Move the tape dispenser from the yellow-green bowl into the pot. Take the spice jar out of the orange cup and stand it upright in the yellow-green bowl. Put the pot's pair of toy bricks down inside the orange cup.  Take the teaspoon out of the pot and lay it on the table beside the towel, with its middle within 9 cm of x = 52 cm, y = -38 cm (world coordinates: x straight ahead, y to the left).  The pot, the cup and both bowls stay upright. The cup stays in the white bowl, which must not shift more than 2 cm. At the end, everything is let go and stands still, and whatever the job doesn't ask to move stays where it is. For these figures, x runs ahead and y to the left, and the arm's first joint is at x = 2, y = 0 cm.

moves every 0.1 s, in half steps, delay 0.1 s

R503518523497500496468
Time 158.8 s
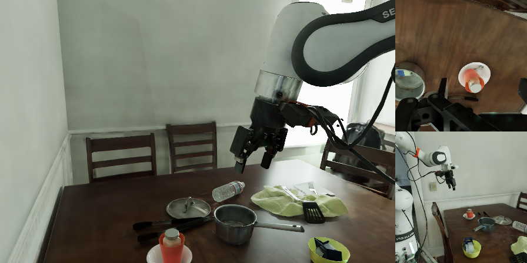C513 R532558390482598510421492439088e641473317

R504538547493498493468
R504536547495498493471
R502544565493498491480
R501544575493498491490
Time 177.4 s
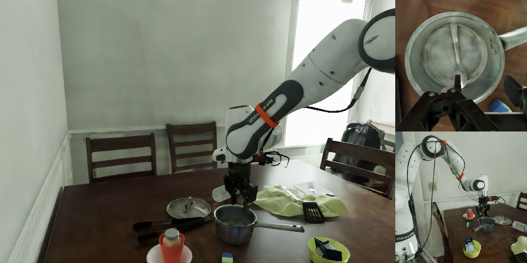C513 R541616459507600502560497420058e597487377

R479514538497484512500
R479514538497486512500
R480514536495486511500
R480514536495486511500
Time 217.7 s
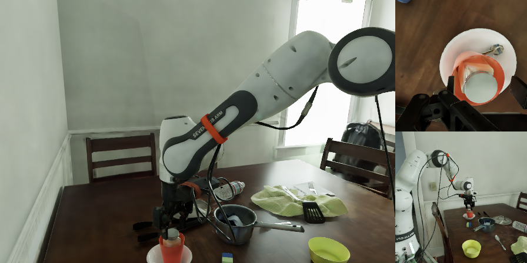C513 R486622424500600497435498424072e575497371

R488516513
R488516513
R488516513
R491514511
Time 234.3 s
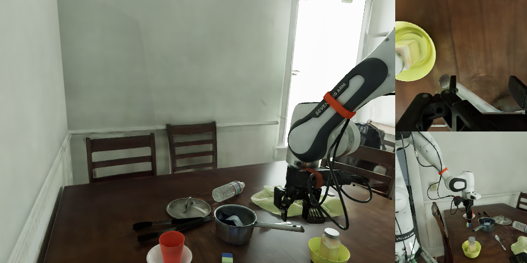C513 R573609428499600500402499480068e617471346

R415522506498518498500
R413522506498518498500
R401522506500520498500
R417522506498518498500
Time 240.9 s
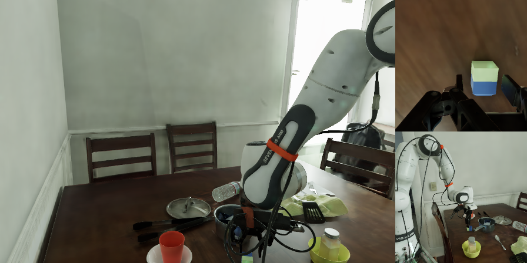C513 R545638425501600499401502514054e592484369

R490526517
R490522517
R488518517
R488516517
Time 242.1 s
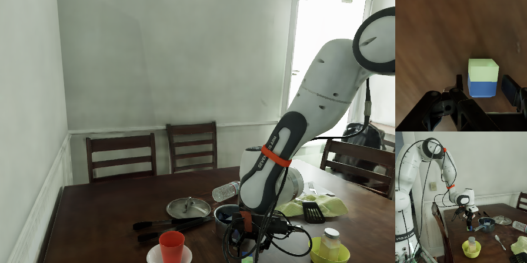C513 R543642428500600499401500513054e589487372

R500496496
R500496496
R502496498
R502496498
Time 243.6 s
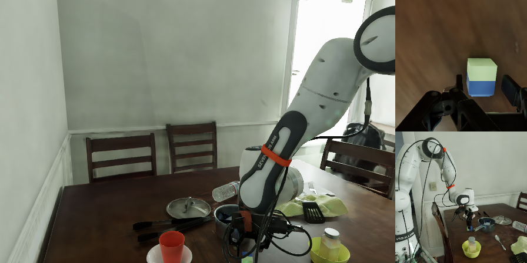C513 R543641428500600500401500513054e589487371

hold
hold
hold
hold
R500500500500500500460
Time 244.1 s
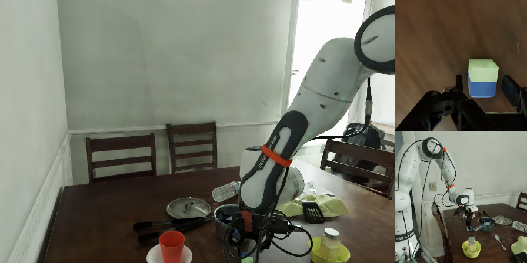C513 R543641427500600500401500513054e589487371

R500500500500500500460
R500500500500500500460
R500500500500500500460
R500500500500500500468
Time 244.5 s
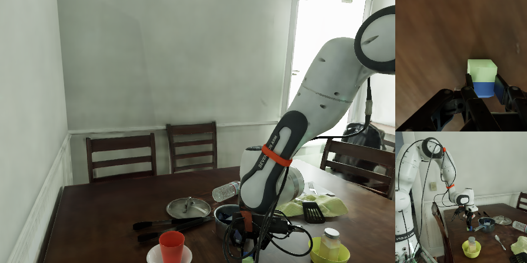C513 R543641427500600500401500513031e589487371

R500500500500500500468
R500470500500500500468
R500440500
R498400500
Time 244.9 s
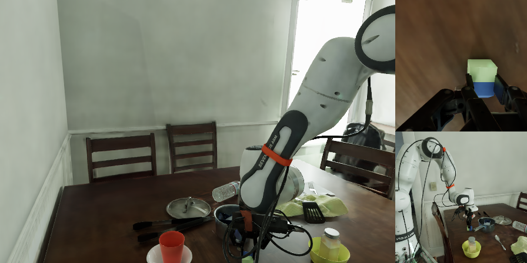C513 R543640428500600500401500513031e591485369

R500368498
R472362495
R447370490502500496490
R425412489
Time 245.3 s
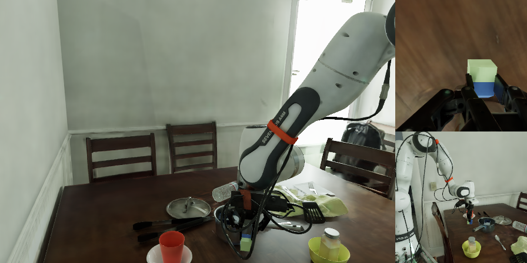C513 R539621428498600500401498513031e597479362

R408450493503500494490
R405482499503500492490
R403502506503500492490
R400510512503500492490
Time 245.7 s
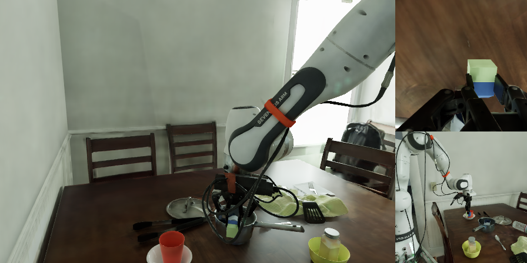C513 R526612424498600502401498513031e597478358

R395514516503500492490
R393514517503500492490
R391514517503500490490
R391514517503498490490
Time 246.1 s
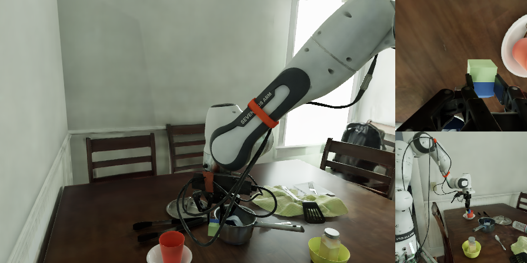C513 R513611424499600503401499513032e591481359

R391514517503498492490
R397514518503500492490
R407516517503500492490
R421518519503500492490
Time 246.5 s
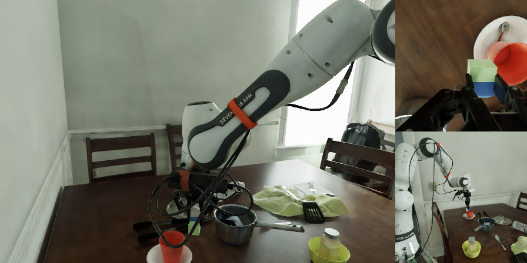C513 R497610423500600504401500513032e584485361

R443518519503500492490
R453518519503500492490
R460518517503500492490
R462516516503500494490
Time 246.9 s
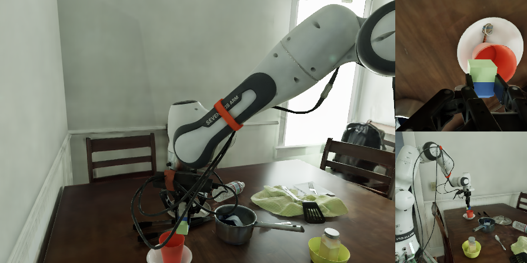C513 R491610423501600505401501513032e580488363

R464516514503500494490
R466518514503500494490
R468518514503500494490
R468518514503500494490
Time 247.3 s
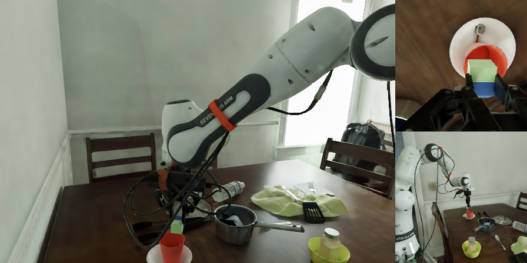C513 R488610423501600505401500513032e578490363

R470518513503500492490
R476518513501500492490
R480518514501500494490
R486518514
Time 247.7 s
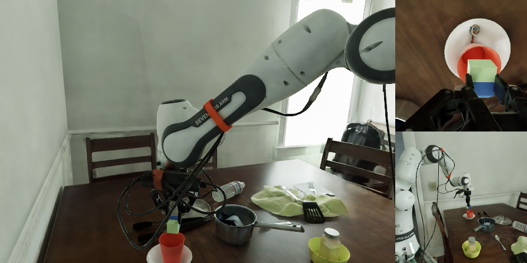C513 R486610423502600505401501513032e577491363

R488520513
R490518513
R490518513
R490516513
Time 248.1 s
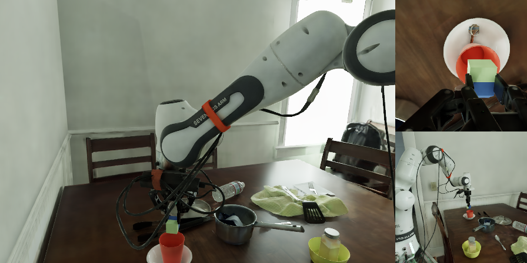C513 R485611424503600505401502513032e575493364

R491512509
R493506505
hold
R502496500
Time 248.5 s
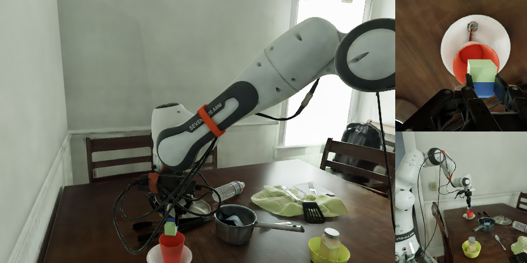C513 R484613425504600506401503513032e574494365

R504494498
R504496498
R506496499
R506496499
R504496497
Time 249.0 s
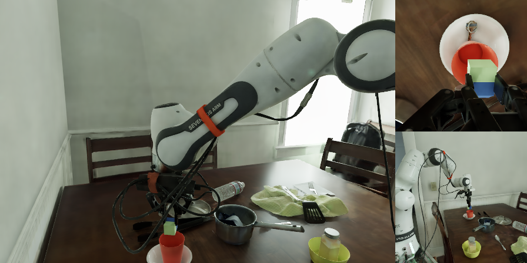C513 R484612425504600506401503513032e574494365

R504496497
R504496497
R504498497
R504498497
R504498497
R504498497
R506500497
R504500497
hold
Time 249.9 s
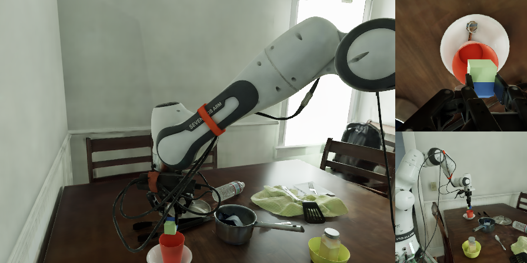C513 R484612425504600505401503513032e574494365

hold
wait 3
R495524505
R493546507
R493568509
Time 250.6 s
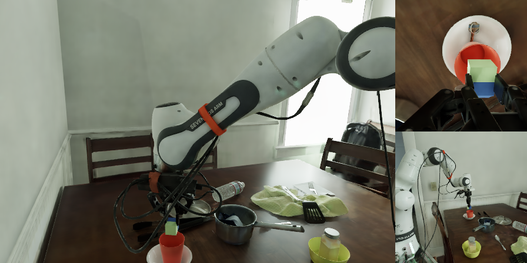C513 R485614424505600505401504513032e574495366

R488580513
R488582515
R488572517
R488550517
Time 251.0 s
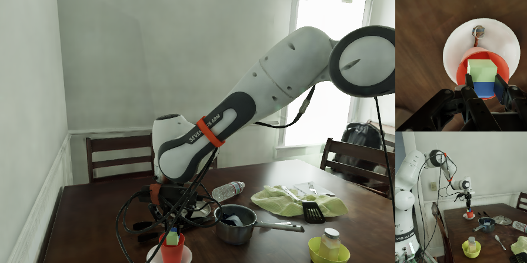C513 R486622424505600504401505513032e572497367

R488540517
R488534517
R488532515
R490534515
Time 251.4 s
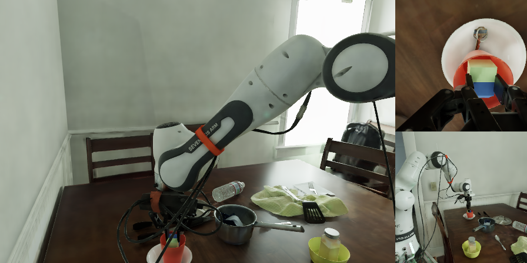C513 R486626424505600504401504513032e570499368

R492536515
R492536513
R492536513
R492530515
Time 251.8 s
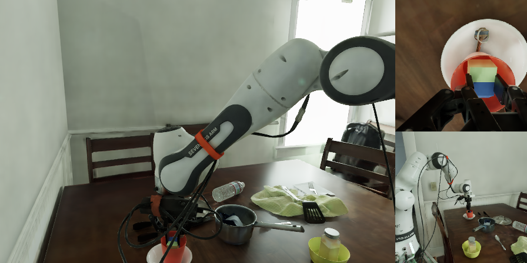C513 R486629424505600504401504513032e570500368

R492524515
R492520515
R490516515
R490516515
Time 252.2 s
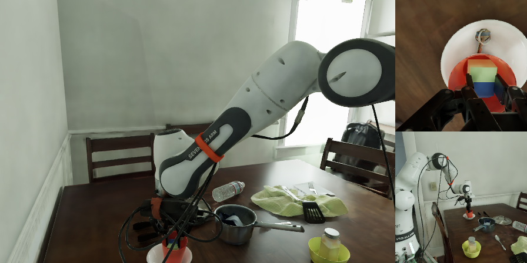C513 R486630424505600504401504513032e569501369

R490516515
R492514513
R493512509
R493506505
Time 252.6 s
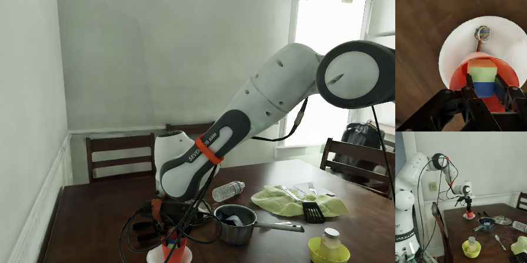C513 R486632425504600505401503513032e569502369

R492500503
R492496503
R494496501
hold
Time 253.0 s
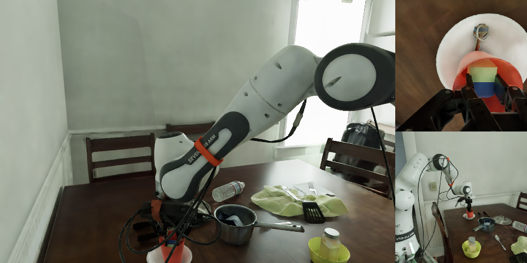C513 R485632426503600506401502513032e569502369

hold
hold
hold
hold
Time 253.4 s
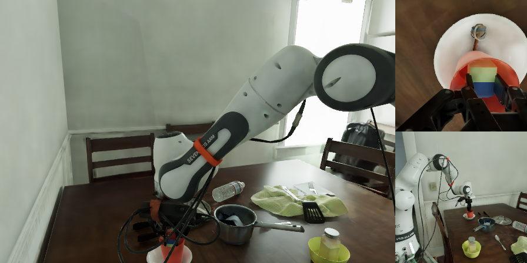C513 R485632426503600506401502513032e568502369

hold
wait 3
R502498498500500498514
R500498498500500500506
R500498498500500500506
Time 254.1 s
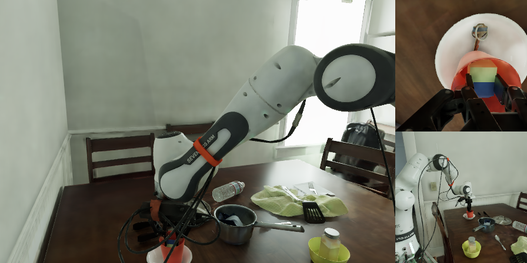C513 R485632426504600506401503513037e568502369

hold
hold
hold
R500466498
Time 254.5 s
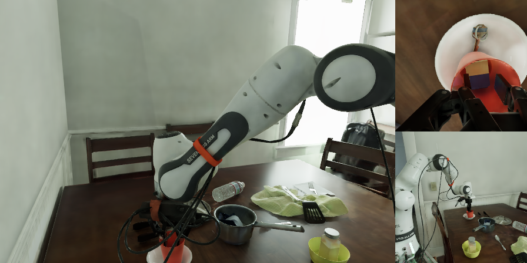C513 R485632426504600506401503513037e569502369

R498436496
R499390492
R499356488
R502350484
R504360482
